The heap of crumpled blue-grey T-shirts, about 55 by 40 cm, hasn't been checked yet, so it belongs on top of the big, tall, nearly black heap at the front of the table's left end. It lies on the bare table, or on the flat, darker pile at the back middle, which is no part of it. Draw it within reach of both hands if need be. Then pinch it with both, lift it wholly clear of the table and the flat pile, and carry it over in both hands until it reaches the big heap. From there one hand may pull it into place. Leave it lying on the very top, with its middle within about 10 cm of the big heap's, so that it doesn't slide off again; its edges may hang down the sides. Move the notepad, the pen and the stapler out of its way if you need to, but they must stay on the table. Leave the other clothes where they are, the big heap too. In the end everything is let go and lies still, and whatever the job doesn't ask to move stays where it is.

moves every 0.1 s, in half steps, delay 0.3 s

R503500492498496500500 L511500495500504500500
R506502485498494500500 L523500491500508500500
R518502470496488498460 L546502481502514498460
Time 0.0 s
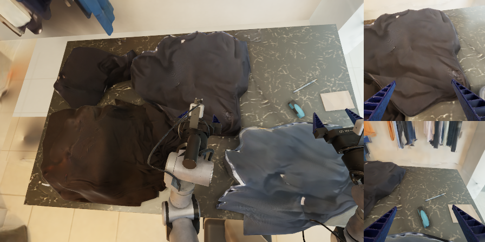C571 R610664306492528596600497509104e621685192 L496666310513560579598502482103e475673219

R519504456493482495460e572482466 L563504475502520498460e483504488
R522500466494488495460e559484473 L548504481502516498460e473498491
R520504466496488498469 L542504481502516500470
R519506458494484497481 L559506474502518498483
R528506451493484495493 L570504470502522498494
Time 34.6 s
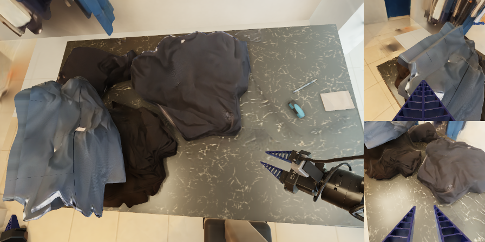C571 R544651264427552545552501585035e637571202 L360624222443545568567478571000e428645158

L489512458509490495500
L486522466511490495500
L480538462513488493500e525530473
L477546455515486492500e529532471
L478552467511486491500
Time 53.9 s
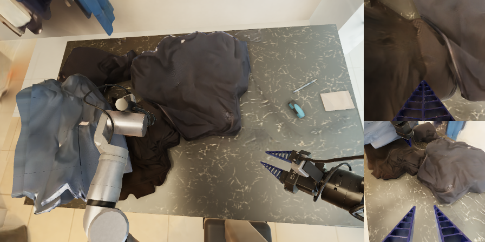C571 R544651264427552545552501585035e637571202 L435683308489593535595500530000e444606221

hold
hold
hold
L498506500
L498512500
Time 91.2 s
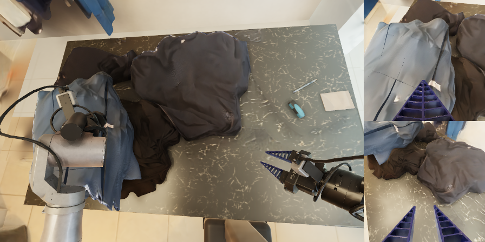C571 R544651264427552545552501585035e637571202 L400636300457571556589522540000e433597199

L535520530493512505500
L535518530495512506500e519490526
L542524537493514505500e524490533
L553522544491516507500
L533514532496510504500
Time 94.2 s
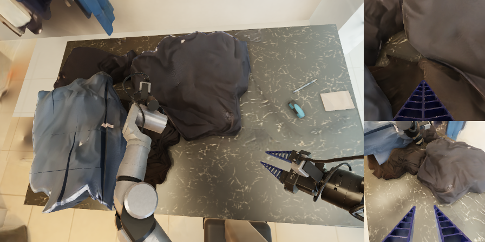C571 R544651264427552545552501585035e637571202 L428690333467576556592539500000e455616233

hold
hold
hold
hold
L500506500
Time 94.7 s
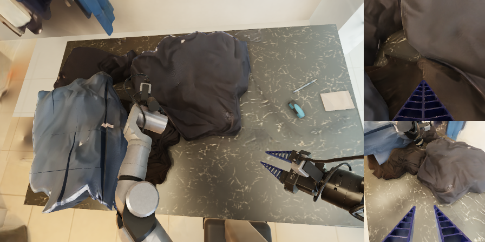C571 R544651264427552545552501585035e637571202 L428692333467576556592539500000e455617233

L500512500
L498514500
L498512500
L498512500
L500512500
L498512500
L500512500
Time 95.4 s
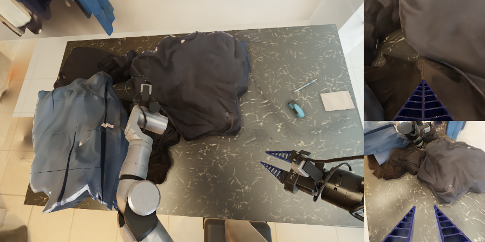C571 R544651264427552545552501585035e637571202 L428695333468576556592539500000e455619233

L498512500
L498512500
L498512500
L500512500
L500512500
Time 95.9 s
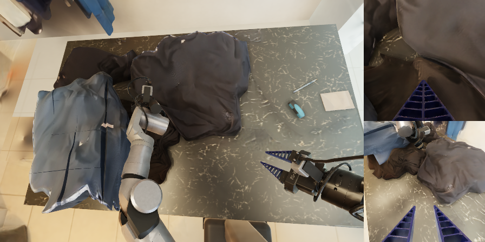C571 R544651264427552545552501585035e637571202 L428698333467576556592539500000e456621234

L500512500
L498514498
L498514498
L500500500
L500500500500500500500
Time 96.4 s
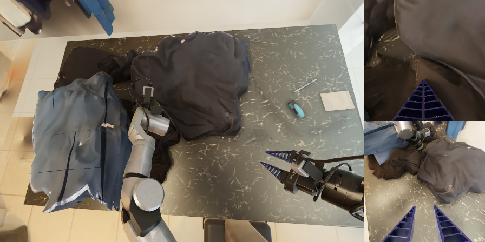C571 R544651264427552545552501585035e637571202 L428700333468576556592539500000e457622234

hold
hold
hold
hold
L501504492
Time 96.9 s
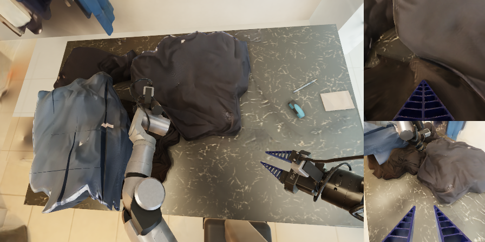C571 R544651264427552545552501585035e637571202 L428701334468576557592539500000e457623234

L506508487
L506510481
L507514477
L505516472
L507516471
L507518471
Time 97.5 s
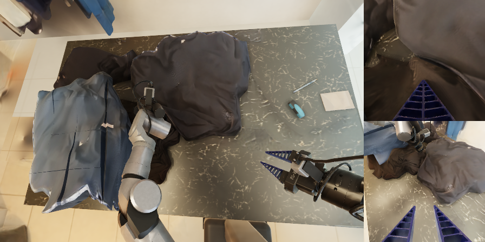C571 R544651264427552545552501585035e637571202 L429700333468575558592539501000e455621233

L507518473
L507518475
L509518475
L509518473
L509518473
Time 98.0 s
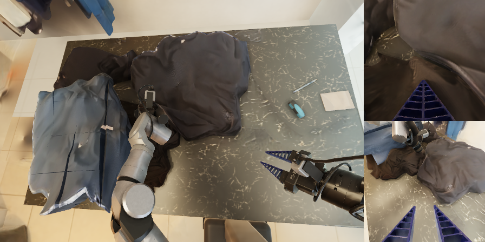C571 R544651264427552545552501585035e637571202 L430700329468574559592539501000e452618231

L506520479
L504518484
L502518486
L502518486
L502518486
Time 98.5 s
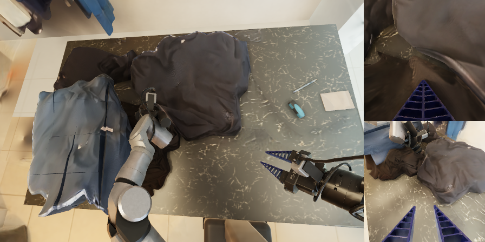C571 R544651264427552545552501585035e637571202 L431700327468574559592539501000e450616229

L502518486
L502518486
L502518486
L501512488
L501508490494500501500
L499494494493502505500
L498482500493504509500
L489470509492508513500
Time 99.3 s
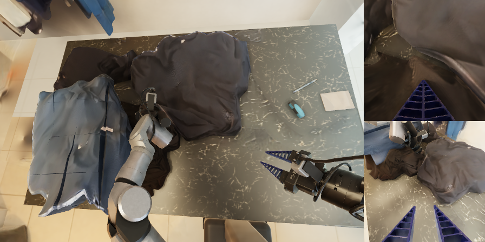C571 R544651264427552545552501585035e637571202 L431700327468575558592539500000e451616230

L484462518492510515500
L477464522494512517500
L473470523494512519500
L468480518492512517500
L468488515494508513500
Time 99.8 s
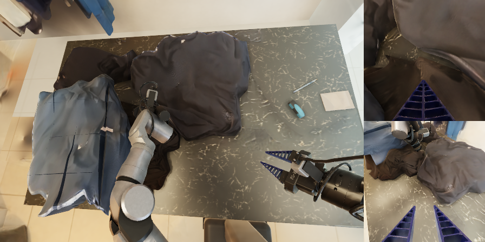C571 R544651264427552545552501585035e637571202 L429695328464575555587549490000e453615231

L469494511497506512500
L487498507497504506500
L489500505500502504500
L489502505500502504500
L487502505498502504500
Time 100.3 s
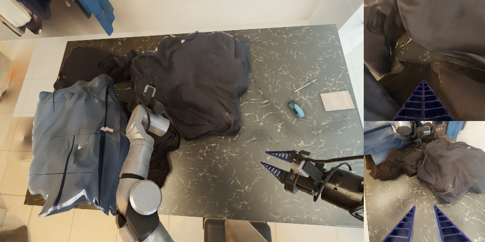C571 R544651264427552545552501585035e637571202 L421692331459573554578559480000e456617234

L487502505498502504500
L489500505
L489502505500502502500
L491500505500504504500
L496500504
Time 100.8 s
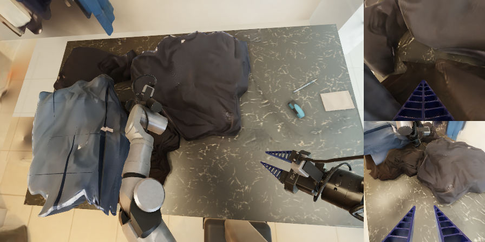C571 R544651264427552545552501585035e637571202 L418692332457573554575562477000e457619234

hold
hold
hold
hold
hold
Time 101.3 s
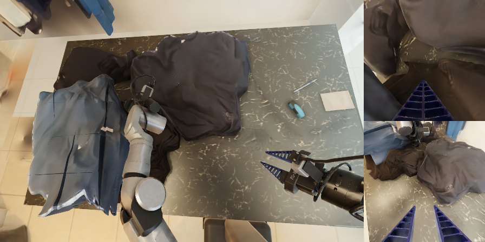C571 R544651264427552545552501585035e637571202 L417692333456572554574563475000e458621235

hold
L500506500
L500512500
L500514498
L500512498
L500512498
L500514498
L498514498
L498512498
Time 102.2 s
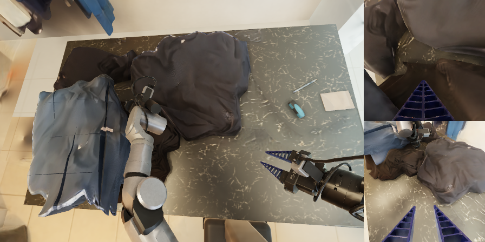C571 R544651264427552545552501585035e637571202 L417695333457572554574563476000e458622235

L498512498
L498514498
L496516496
L500500500
L500500500500500500500
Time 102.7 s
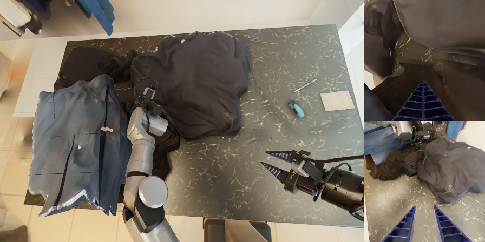C571 R544651264427552545552501585035e637571202 L417698333457572555574563476000e458624235

hold
hold
hold
hold
L503504492
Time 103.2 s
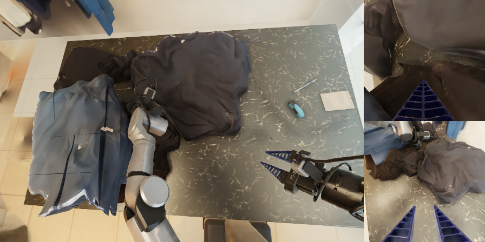C571 R544651264427552545552501585035e637571202 L418698333457572555574563476000e459624235

L506508487
L505508489
L508512485
L512514481
L512516483
L514516481
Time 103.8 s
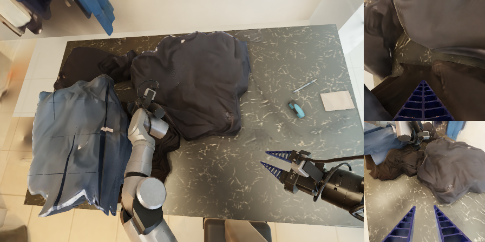C571 R544651264427552545552501585035e637571202 L418698332457571556574563477000e457622234

L515516478
L512518479
L512518479
L510516479
L511518477
